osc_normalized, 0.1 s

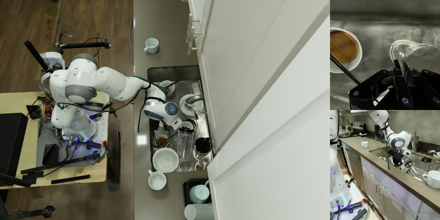R 524 -24 -79, -8 21 -97, 2 98 21, 8. Camera 477 -586 1220, 4 45 -89, 100 -8 0

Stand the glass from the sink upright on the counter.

[0.005, 0.069, 0.203, -0.003, -0.003, -0.065, 1.00]
